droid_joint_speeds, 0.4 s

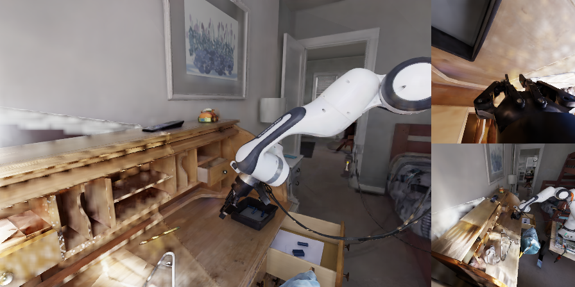R joints 3 37 11 -104 43 165 -72, 727 178 99, 39 37 -84, -69 72 -1, 36. Camera 167 679 543, 75 -63 -21, -64 -76 -1

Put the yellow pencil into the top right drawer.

[-0.04, 0.32, 0.19, 0.38, 0.06, 0.12, -0.11, 0.58]
